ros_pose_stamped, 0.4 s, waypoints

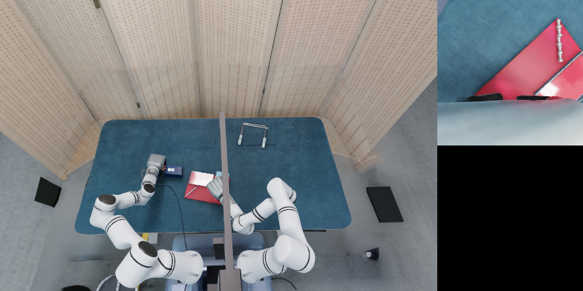R 359 6 78, -3 21 -98, 81 57 10, 17, tips -13 98 108, -33 119 134, -34 87 88, -48 86 75, -63 84 62. L 506 282 55, -11 -27 -96, 99 -12 -7, 49, tips 10 97 119, 29 137 138, 35 91 91, 42 91 65, 60 93 55. Camera -105 12 1300, 52 -3 -85, -3 -100 1
right_pose: {position: {x: 0.3591, y: 0.0058, z: 0.0785}, orientation: {x: -0.453, y: -0.885, z: -0.090, w: 0.061}}
right_gripper: {position: 0.0173}
right_thumb: {thumb_x: -0.0131, thumb_y: 0.0978, thumb_z: 0.1084}
right_index: {index_x: -0.0334, index_y: 0.1191, index_z: 0.1338}
right_middle: {middle_x: -0.0340, middle_y: 0.0867, middle_z: 0.0877}
right_ring: {ring_x: -0.0484, ring_y: 0.0860, ring_z: 0.0752}
right_little: {little_x: -0.0633, little_y: 0.0843, little_z: 0.0620}
left_pose: {position: {x: 0.5064, y: 0.2823, z: 0.0554}, orientation: {x: 0.738, y: 0.658, z: -0.132, w: 0.068}}
left_gripper: {position: 0.0487}
left_thumb: {thumb_x: 0.0099, thumb_y: 0.0969, thumb_z: 0.1194}
left_index: {index_x: 0.0294, index_y: 0.1373, index_z: 0.1381}
left_middle: {middle_x: 0.0351, middle_y: 0.0908, middle_z: 0.0907}
left_ring: {ring_x: 0.0423, ring_y: 0.0913, ring_z: 0.0653}
left_little: {little_x: 0.0601, little_y: 0.0928, little_z: 0.0552}

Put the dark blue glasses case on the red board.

right_pose: {position: {x: 0.3591, y: 0.0057, z: 0.0785}, orientation: {x: -0.453, y: -0.885, z: -0.090, w: 0.061}}
right_gripper: {position: 0.0224}
right_thumb: {thumb_x: -0.0128, thumb_y: 0.0981, thumb_z: 0.1076}
right_index: {index_x: -0.0332, index_y: 0.1182, index_z: 0.1335}
left_pose: {position: {x: 0.5072, y: 0.2831, z: 0.0604}, orientation: {x: 0.737, y: 0.660, z: -0.130, w: 0.069}}
left_gripper: {position: 0.0000}
left_index: {index_x: 0.0294, index_y: 0.1372, index_z: 0.1381}
